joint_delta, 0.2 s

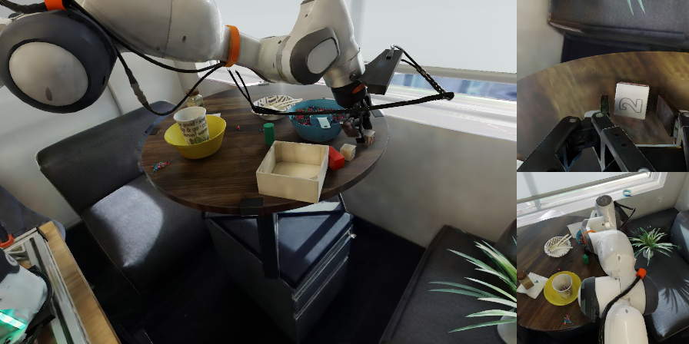R joints -22 58 2 -56 -13 136 -113, 809 -332 29, 29 -25 -92, -95 -18 -25, 50. Camera 214 -579 393, 52 60 -61, 69 -71 -12

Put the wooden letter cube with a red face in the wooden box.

R499512499516499500498459
